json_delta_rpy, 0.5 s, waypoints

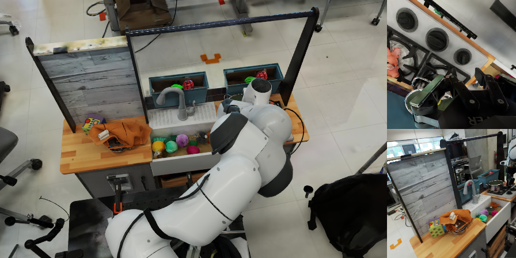R 589 -379 87, 12 2 -99, -58 81 -5, 45. Camera -139 -80 1271, 53 -6 -84, -12 -99 0

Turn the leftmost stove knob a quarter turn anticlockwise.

{"arm": {"position": {"x": -56.8, "y": 27.5, "z": 72.8}, "rotation": {"roll": -1.0, "pitch": 2.3, "yaw": 0.2}, "grip": 1.00}}
